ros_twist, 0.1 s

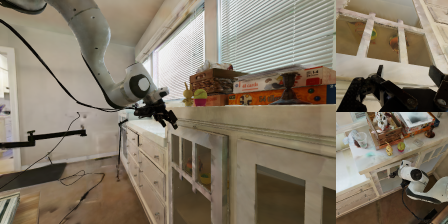R 638 46 281, 58 -2 -82, 4 100 0, 88. Camera 176 -477 388, 65 76 -4, 76 -65 -2

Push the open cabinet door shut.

finished: true
